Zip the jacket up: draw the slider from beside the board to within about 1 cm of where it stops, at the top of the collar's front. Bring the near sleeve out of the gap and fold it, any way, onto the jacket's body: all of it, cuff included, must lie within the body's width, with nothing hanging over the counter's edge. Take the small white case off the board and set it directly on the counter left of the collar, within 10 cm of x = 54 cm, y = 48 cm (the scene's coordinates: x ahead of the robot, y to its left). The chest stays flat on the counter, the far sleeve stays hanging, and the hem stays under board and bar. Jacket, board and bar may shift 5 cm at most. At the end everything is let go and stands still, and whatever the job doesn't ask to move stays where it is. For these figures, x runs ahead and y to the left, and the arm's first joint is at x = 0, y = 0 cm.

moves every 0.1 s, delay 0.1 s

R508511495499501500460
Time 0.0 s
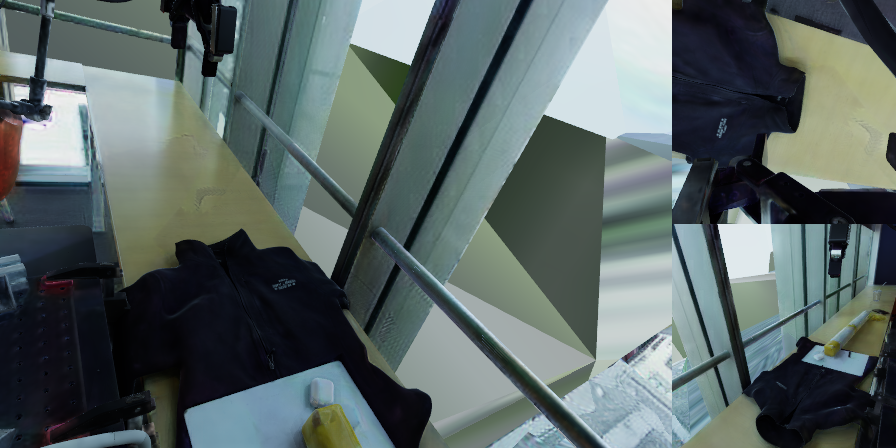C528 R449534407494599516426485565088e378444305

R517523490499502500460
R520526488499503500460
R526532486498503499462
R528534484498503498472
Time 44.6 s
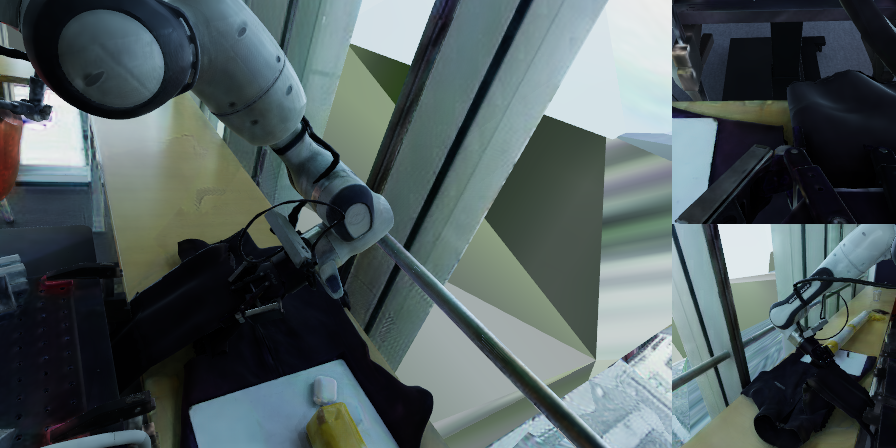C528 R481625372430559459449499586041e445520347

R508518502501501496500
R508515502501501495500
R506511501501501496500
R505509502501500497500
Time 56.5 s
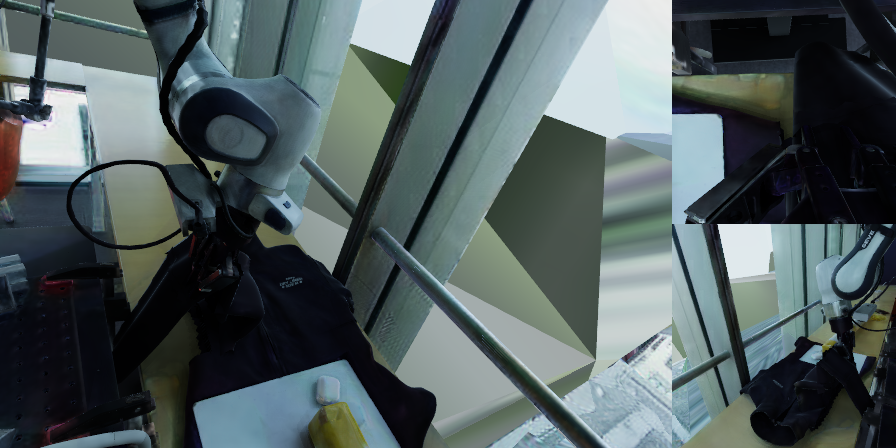C528 R472607368473595487450497586024e417461331

R538477527491499509490
R525488519492499507490
R526491520493499506490
R529491521493499505490
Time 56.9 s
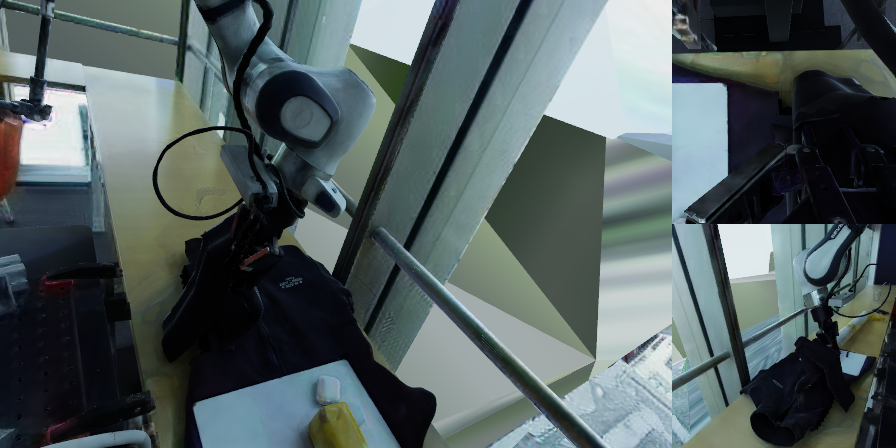C528 R483601375467593484450497586024e423467335

R531489523493499505490
R536493526494499504490
R539499527494499504490
R535503525495499504490
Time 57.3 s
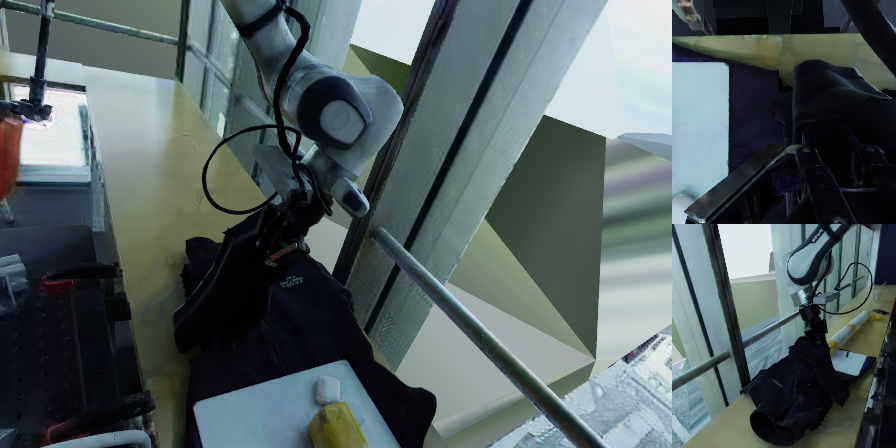C528 R493600381463591481450497586024e430475339

R533513524495499503490
R530521524495499503490
R523520520495500503490
R517528517496500503490
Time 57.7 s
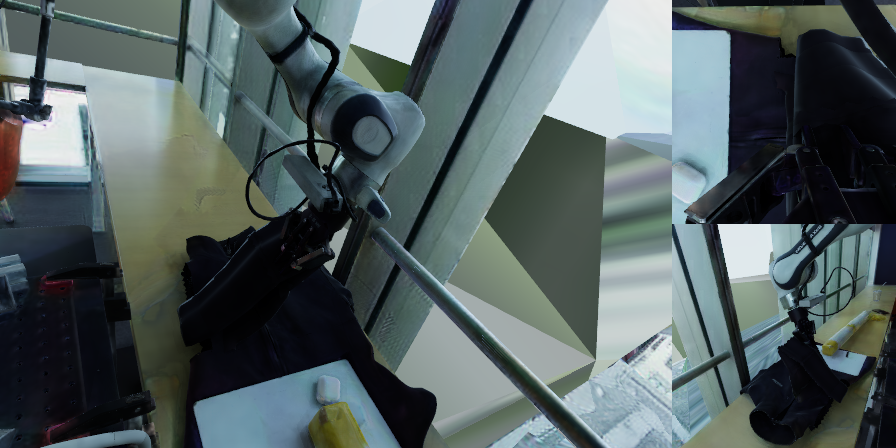C528 R504604386462590480449498586024e437488343

R511536515496500503490
R503532511495500504490
R497538508495500504490
R496541507495500504490
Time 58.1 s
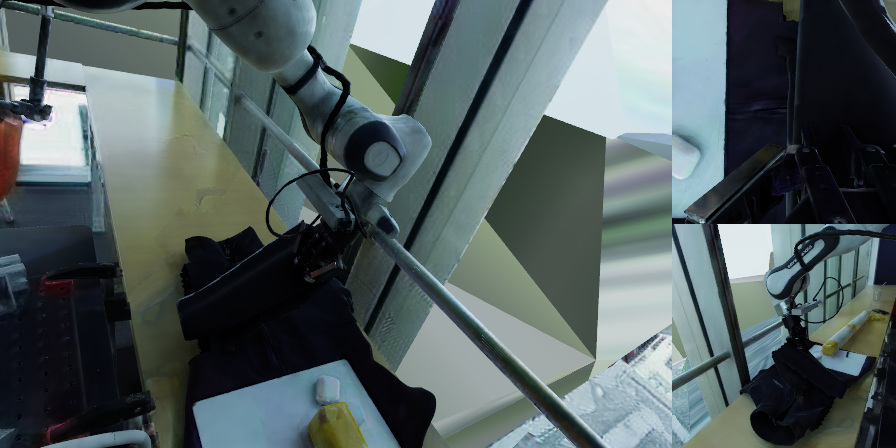C528 R510613390462590480449498586024e442501346

R499527508496500502490
R503522510498500500490
R504517511499500498490
R503513511
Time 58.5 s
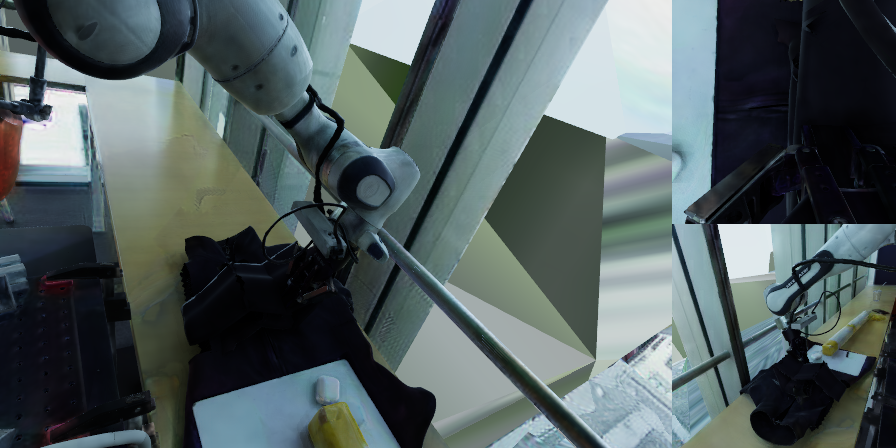C528 R510626390461589478449498586024e444512347

R501515510500500497490
R501517510500500497490e499510504
R501517510500500496490
R500515509500500497490
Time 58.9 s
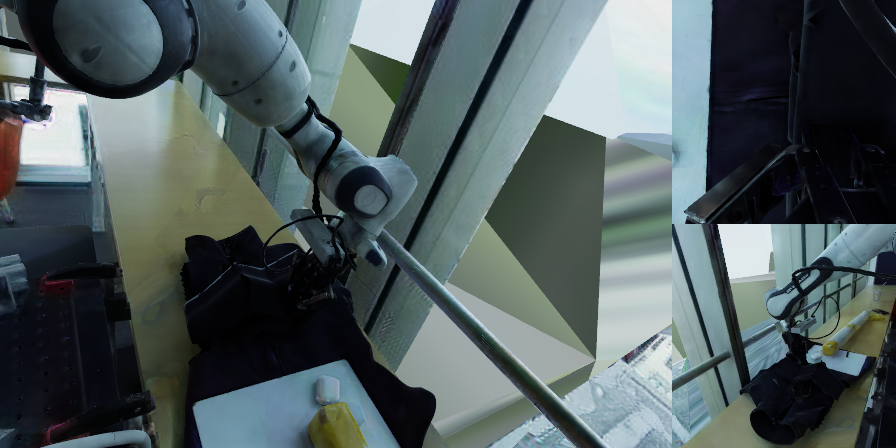C528 R511630391462590479449498586024e444515347

R499511509
R497511508
R497513508
R497515508
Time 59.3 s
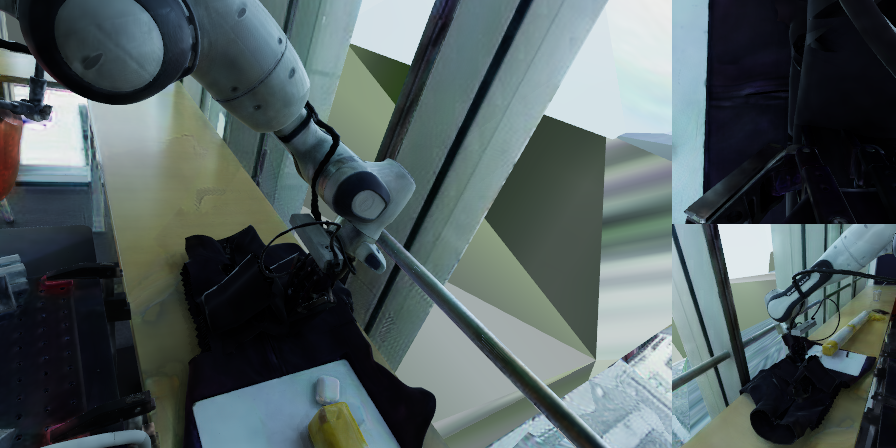C528 R512632391463591480449498586024e445517347

R497517508
R497516507
R496515507
R496514507
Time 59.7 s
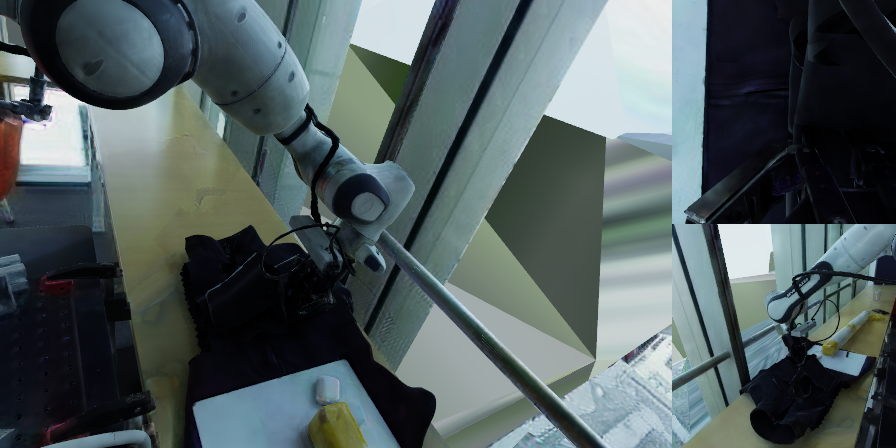C528 R512633391463591480449498586024e445518347

R496513507
R497513507
R496513507
R496513507
R496513507
R496513507
R497509505499500498530
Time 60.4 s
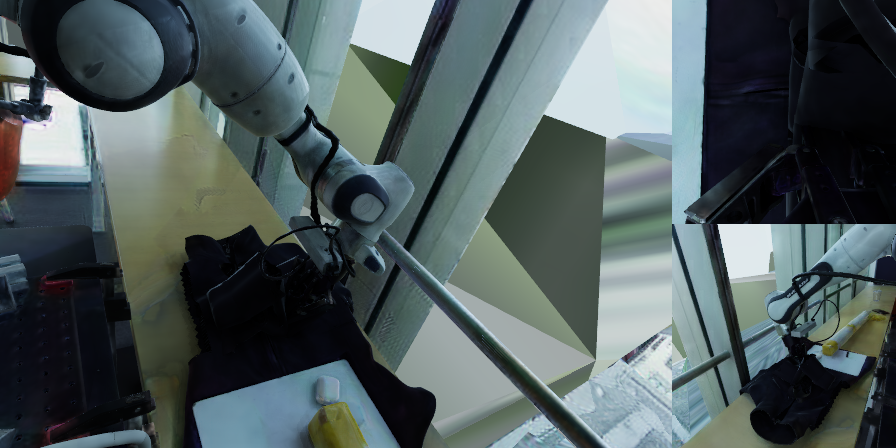C528 R512633391463591480449498586024e445518347

R498505504499500498530
R499502502499500498530
R498496499498500499521
R500475499500500496512
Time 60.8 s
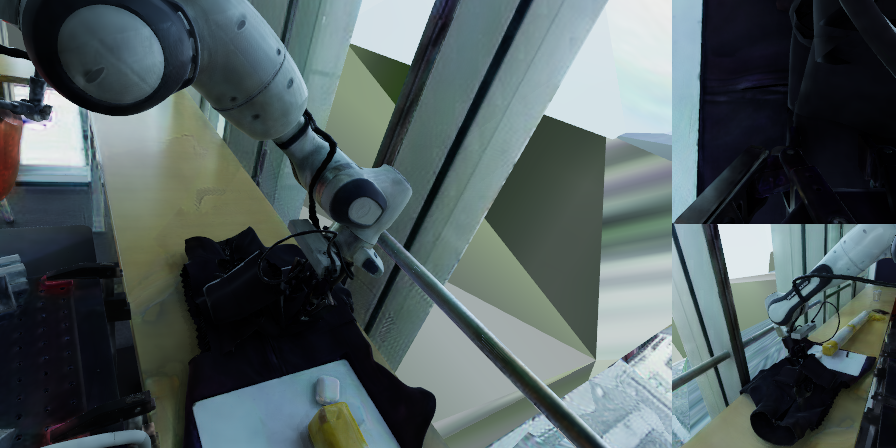C528 R512635391464591480449498586047e445518347

R502457501502500493500
R501440500504500490500
R497427497504500489500
R495434486505494489510
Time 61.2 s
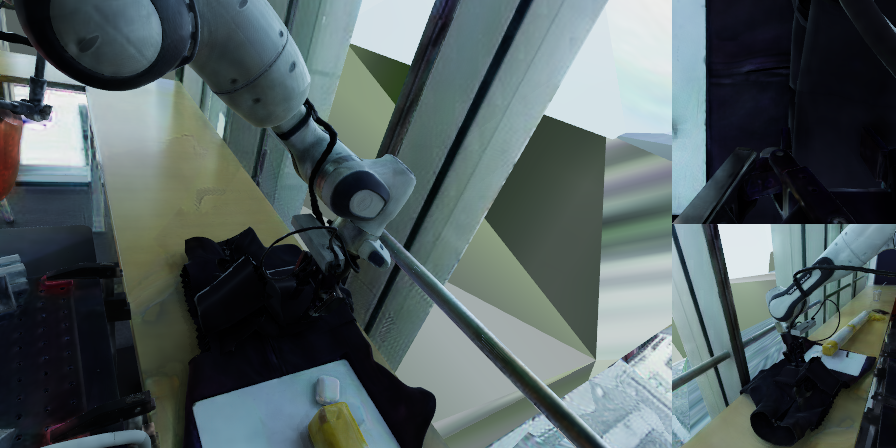C528 R517629393471594485449498586054e444511346

R494446476506488490510
R496467464506481490507
R499482455505478490500
R501491451505476490500
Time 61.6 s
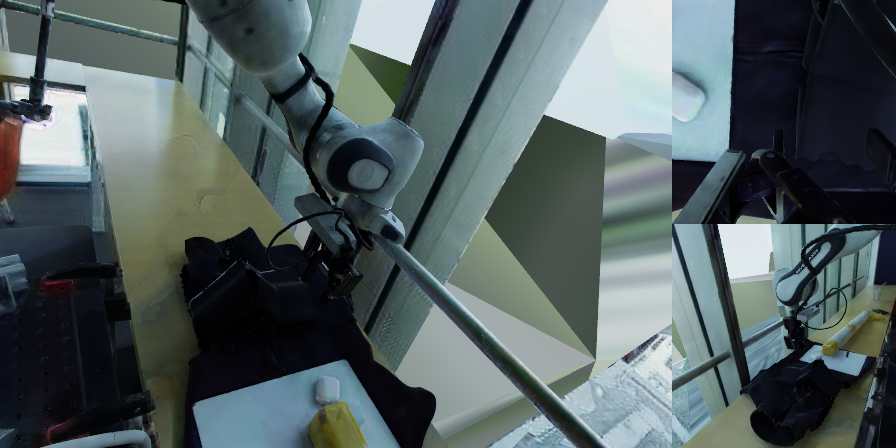C528 R521617390483598492441496580064e441494343

R503493452506475490500
R503493457505473492500
R503492462505472494500
R503491468503471496500
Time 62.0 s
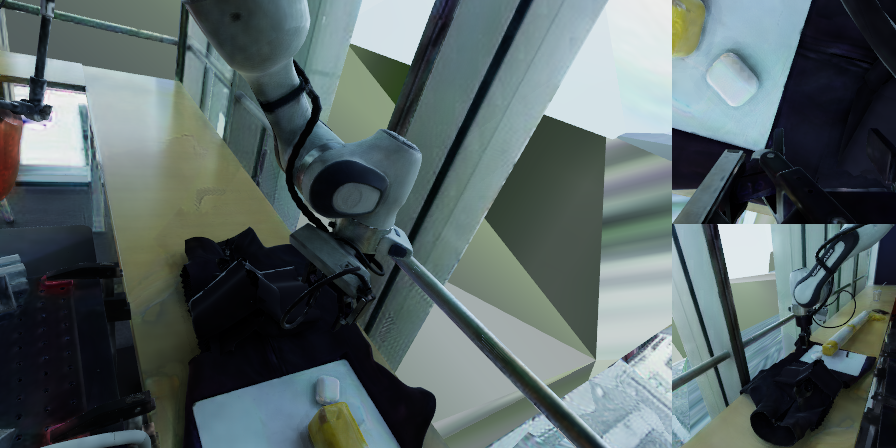C528 R527619377494600497423498564064e441487336

R504492472502471498500
R506493474501470498500
R507494476500471499500
R504494484499478499500
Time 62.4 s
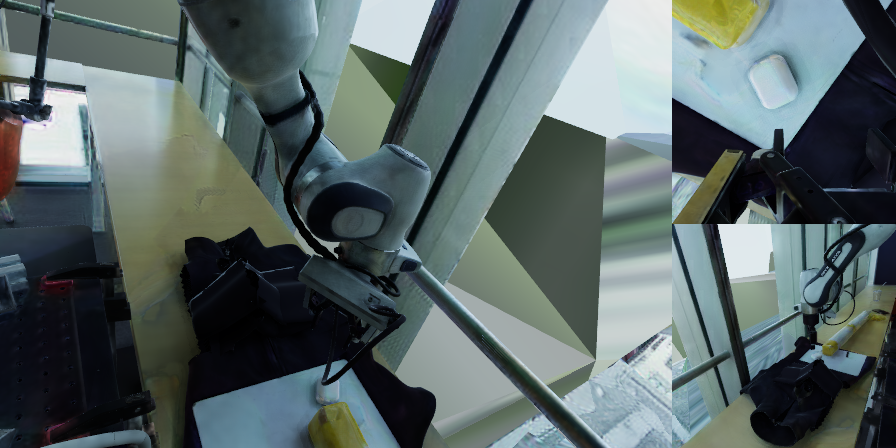C528 R531621368497600499409498541064e443486330

R504495487499480499500
R504497490499481499500
R505498491500482499500
R504499492500485499500
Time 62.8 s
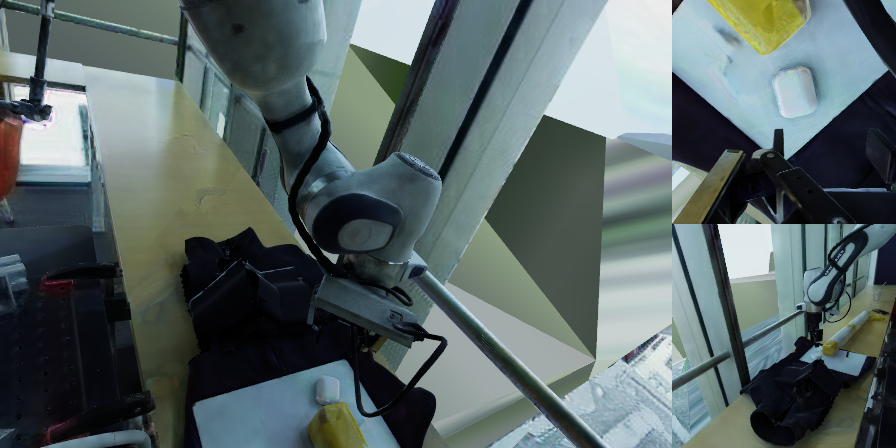C528 R533621363498600500403498523064e445486326

R505499493499487499500
R505499494499488499500
R505498496499488499500
R506498497499489499500
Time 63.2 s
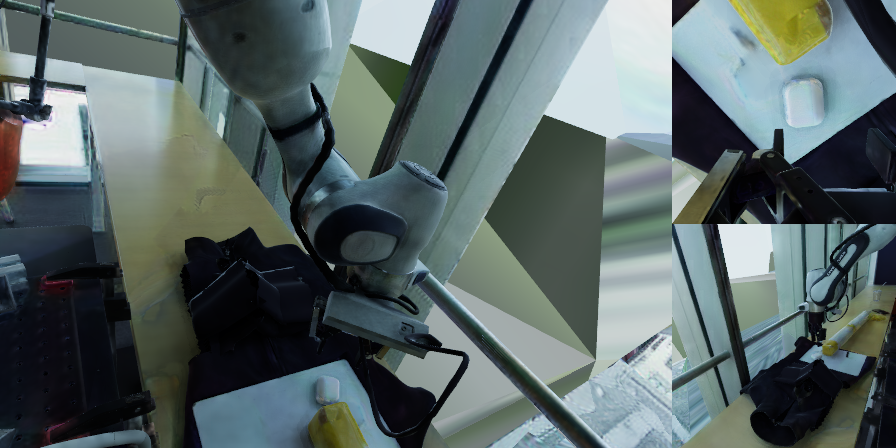C528 R534622360498600500401498512064e446486323

R507498496499489499500
R506498498499491499500
R504497500499493499500
R503497502499495499500
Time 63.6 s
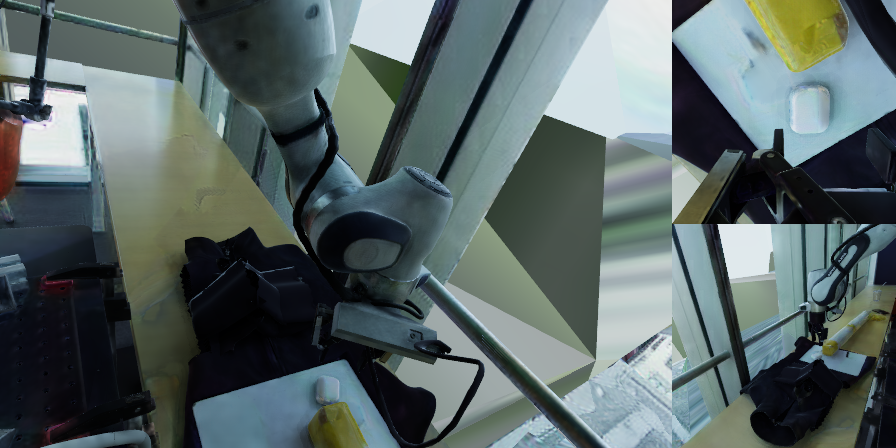C528 R536622358498600501400498505064e447487322

R502496504498496499500
R502496504498497499500
R501496504498497499500
R501496503
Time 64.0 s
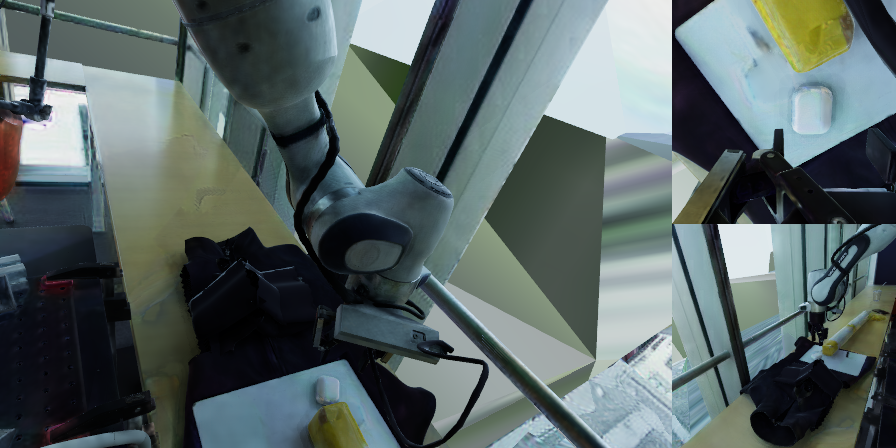C528 R536622358498600501400498502064e447487321

R500497501
R499498500
R498499499
R498499500
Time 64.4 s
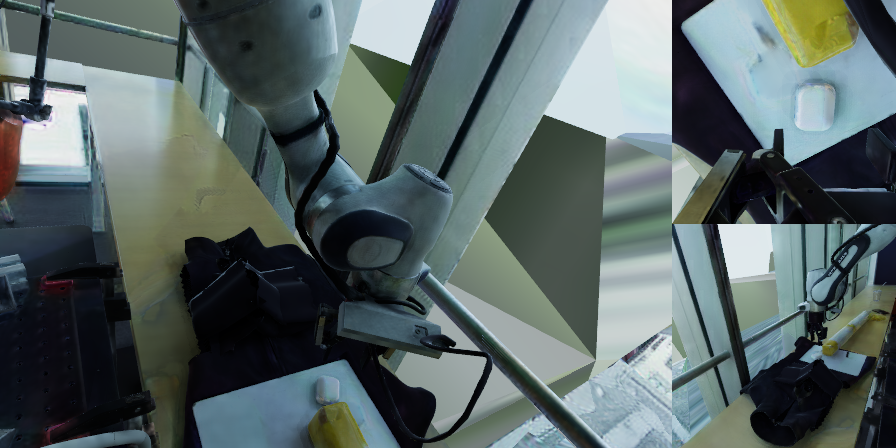C528 R537622358499600500400499500064e447487321

R498499500
R498499499
R498499499
R498499498
R498499498
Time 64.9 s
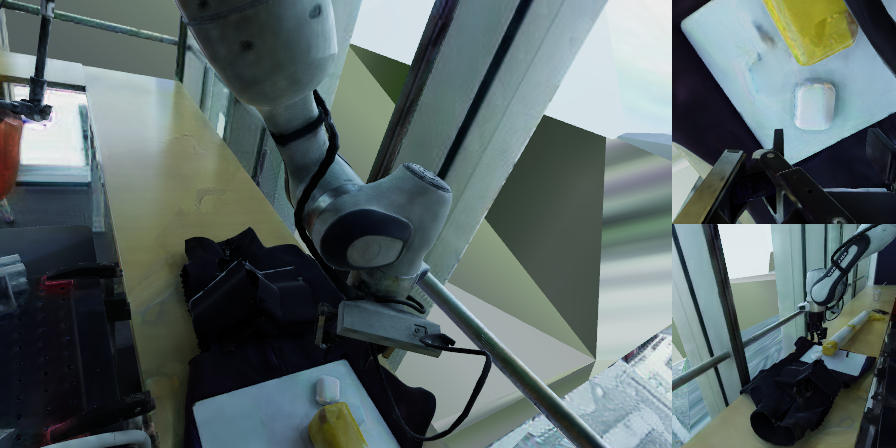C528 R536622359499600500400499500064e447487321

R499499498
R499499498
R500498499
hold
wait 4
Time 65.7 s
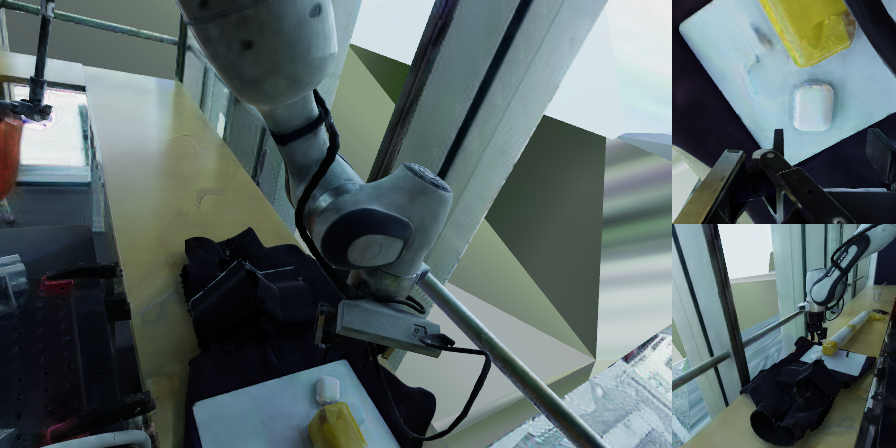C528 R536622359499600499400499501064e447487322

R498514501500502500500
R498529503500503500500
R498529503500503500500
R499537504
R504538504
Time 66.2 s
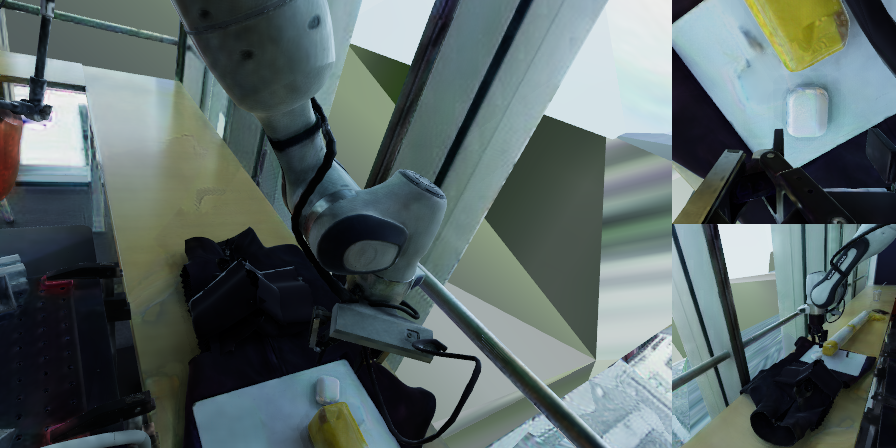C528 R534625358497600498400497503064e448489323

R508537505502501497500
R509535505502501497500
R510532505502500497500
R510528505502500497500
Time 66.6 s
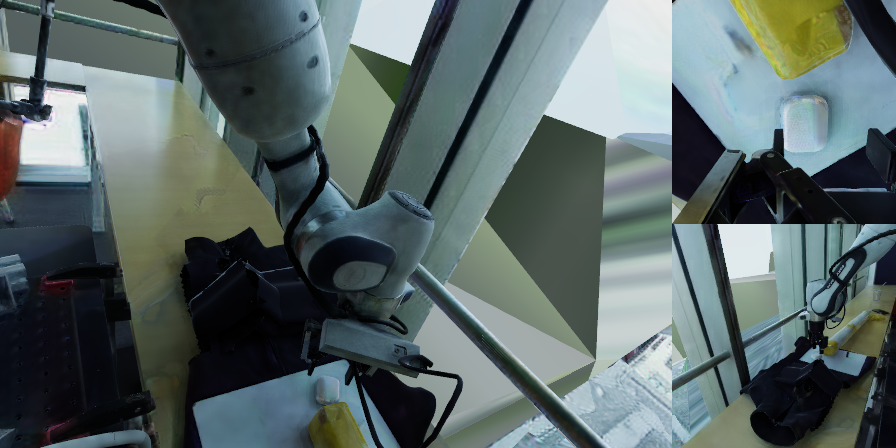C528 R533633358496600498400496504064e450494324

R510524505502500497500
R510520504502500496500
R510519504502500496500
R509518504502500497500
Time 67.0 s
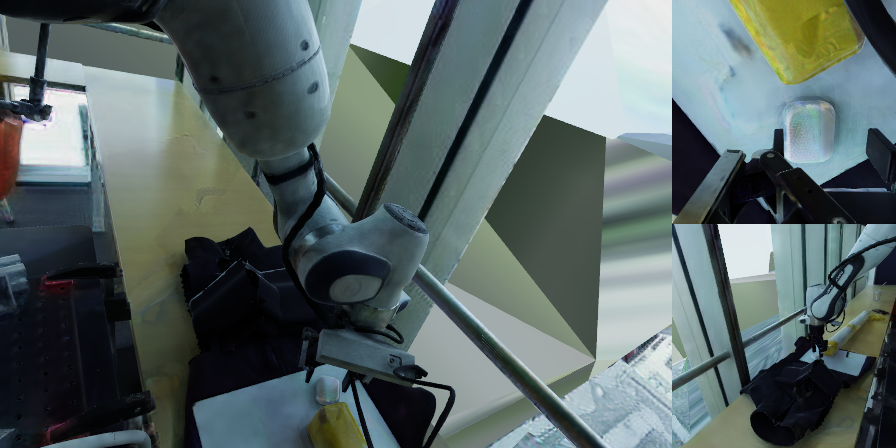C528 R533638358496600498400496504064e451497324

R508519504502500497500
R508518504502500497500
R508516504502500497500
R508513504502500497500
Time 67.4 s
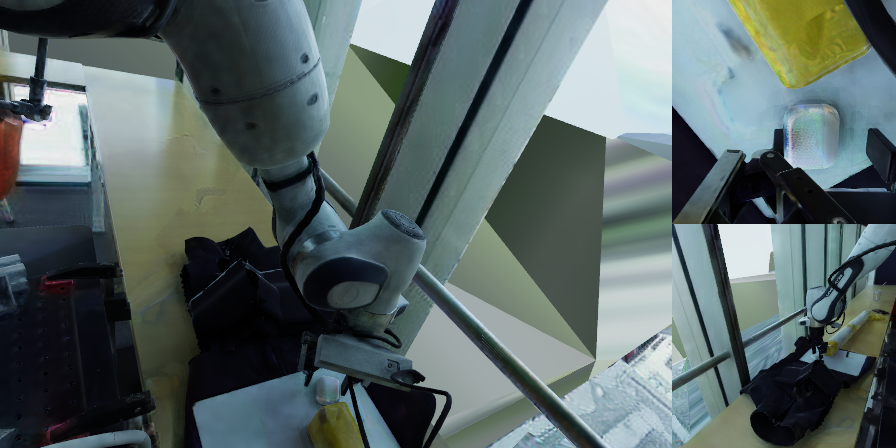C528 R534640358496600498400496504064e452499324

R508511504502500497500
R508510504502500497500
R508510504502500497460
R506510503501500497460
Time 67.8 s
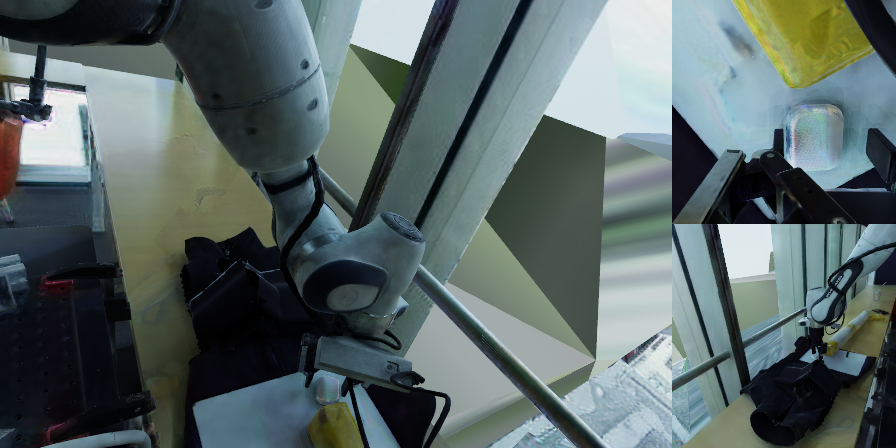C528 R534641359497600499400497504063e452500324

R504508502501500498460
R502504501500500499460
R501501501500500500460
R500501500500500500460
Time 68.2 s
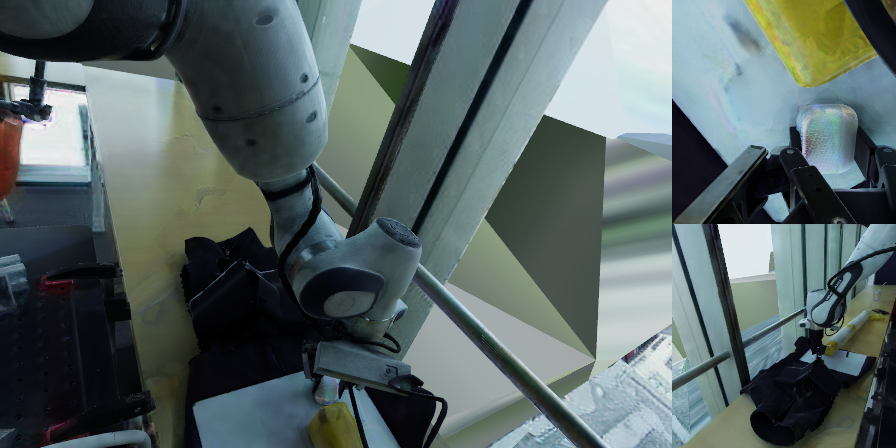C528 R536643359499600500400499504042e452502324

R500501500500500500460
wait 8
R499484500
R499467500
R497449502
R494431503
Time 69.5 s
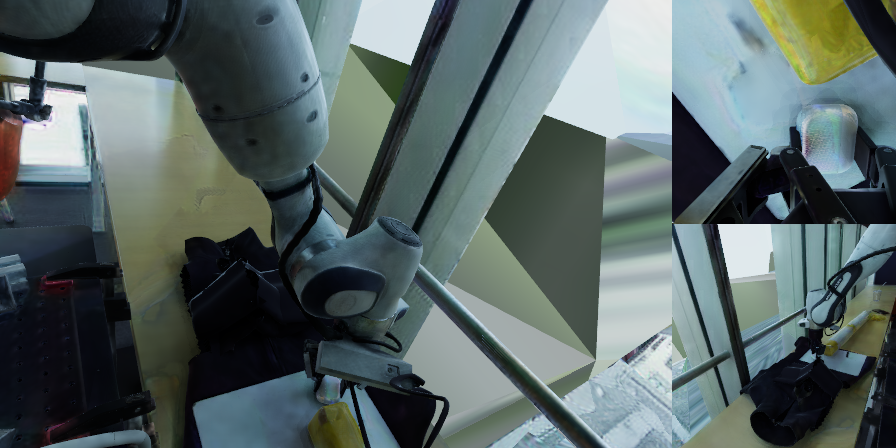C528 R537641360500600500400500504042e452500324

R480420511
R474434508499500503490
R463434514499500504490
R454435520499500504490
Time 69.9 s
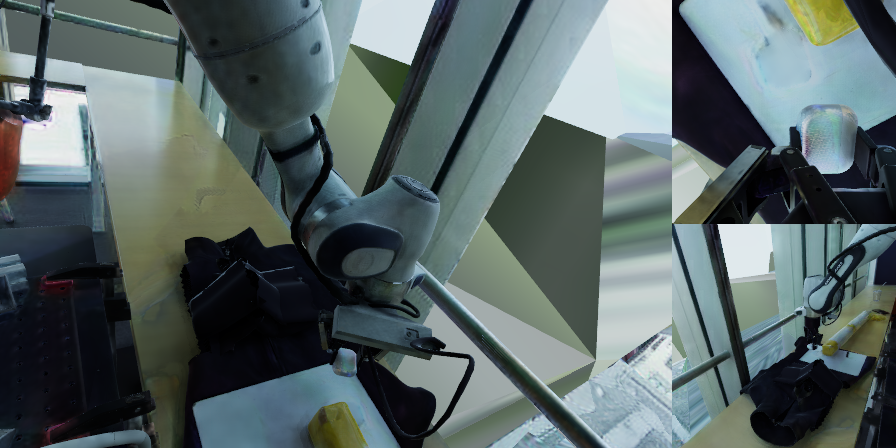C528 R539626364503600501400503504042e448491324

R448432526499500505490
R454445518499500504490
R454452517498501504490
R455461515498501504490
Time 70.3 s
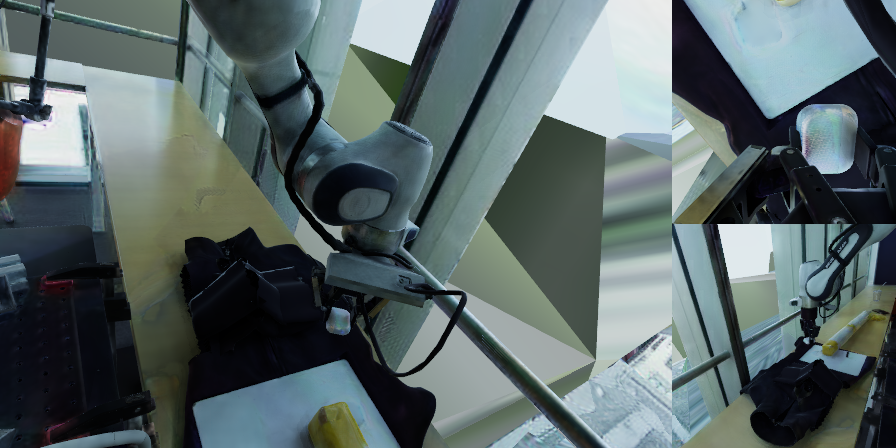C528 R531612373502600501400502503042e441481326

R453465518499501504490
R459471513499500504490
R457475515499500503490
R456479518499500503490
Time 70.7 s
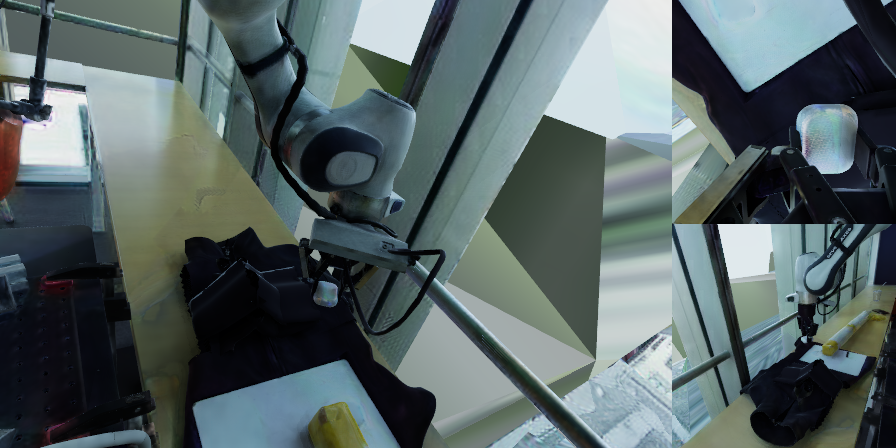C528 R523606381502600501400502503042e436475328

R452481522499501503490
R459482517499500503490
R459483518
R459484519
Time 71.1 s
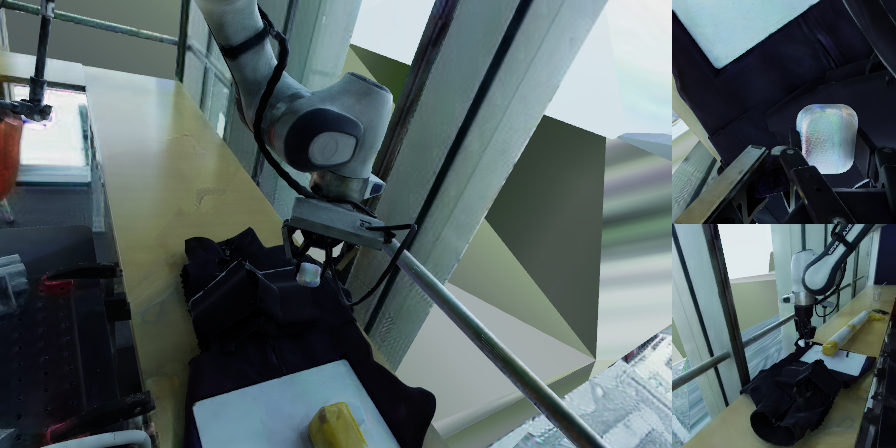C528 R514604389501600501400500504042e433473331

R456485522
R462485517
R461485518
R461485519
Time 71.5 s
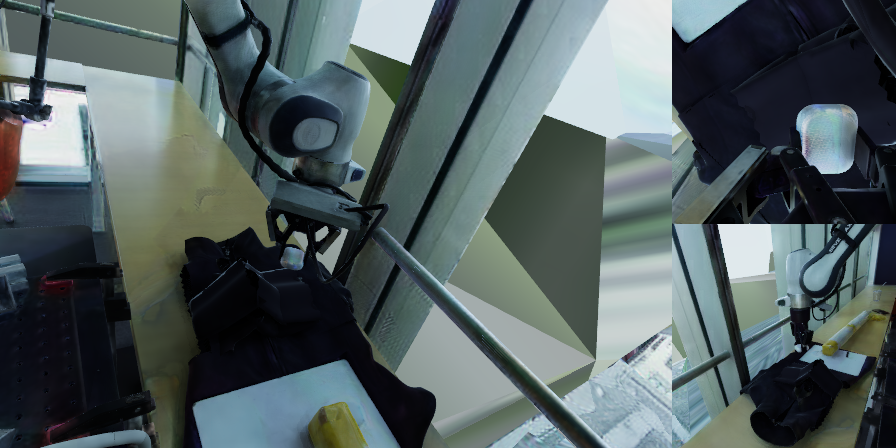C528 R506604398499600501400499503042e430472334

R459486522
R465486516
R464486517
R463486519
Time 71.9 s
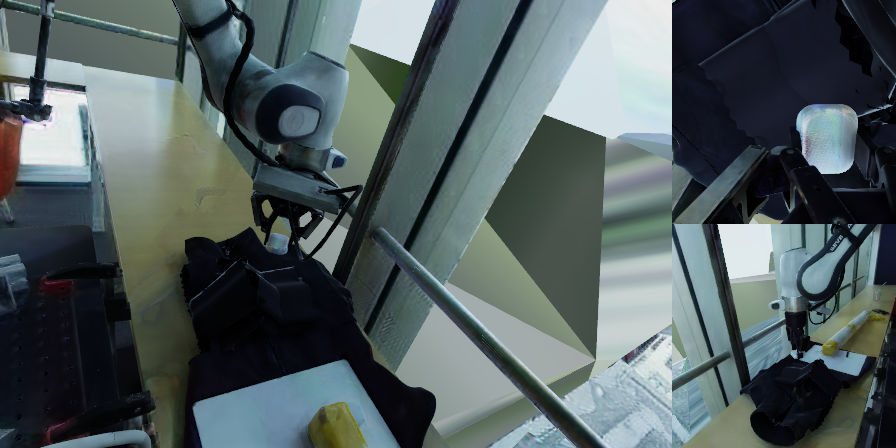C528 R497604407499600501400499503042e427471337

R460486522
R466487516
R465489517
R465492518
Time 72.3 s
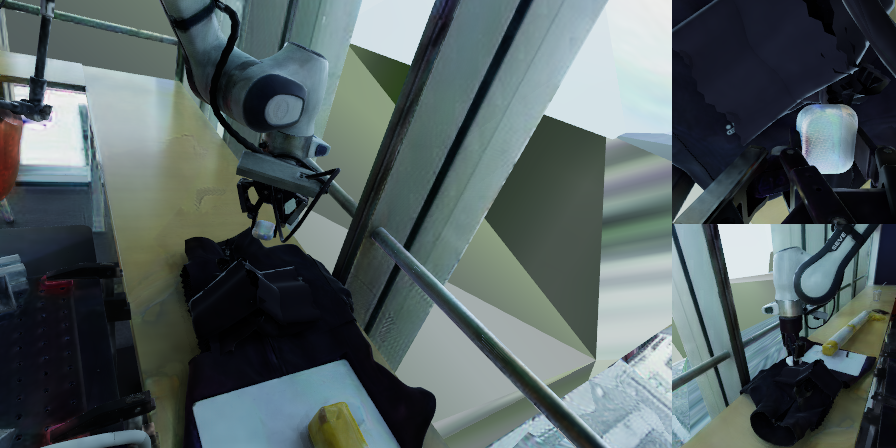C528 R489604415499600501400499504042e425471340

R463494522
R469494517
R468499519
R469504520
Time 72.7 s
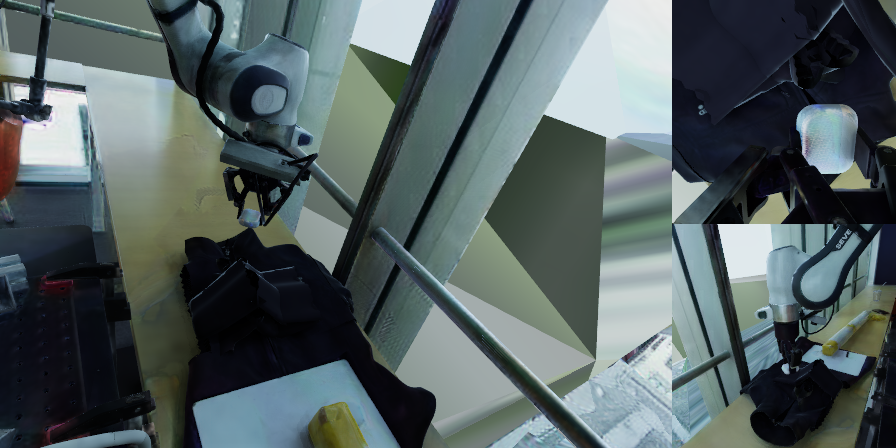C528 R480604423499600500400499504042e422472343

R467508524
R474507520
R474508524
R474508526
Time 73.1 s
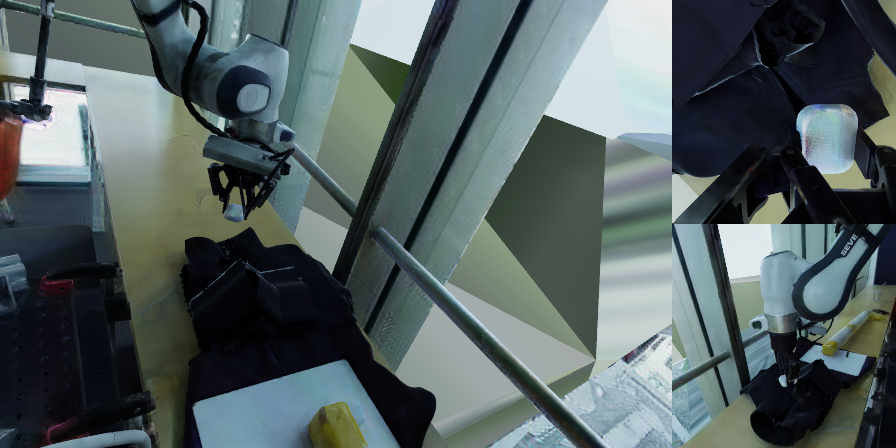C528 R471608430499600500400499503042e420473347

R472509530
R477506525
R476507526
R476508528
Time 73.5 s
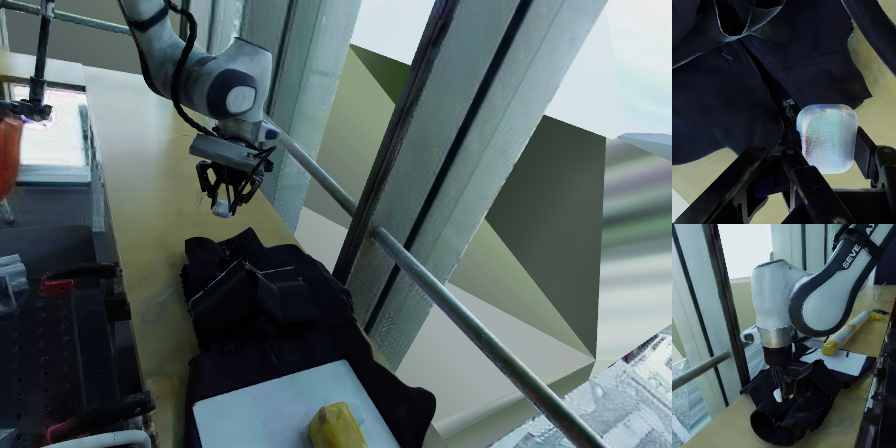C528 R463612438499600500400499503042e419477352

R473510531
R478507525
R477508527
R476508528
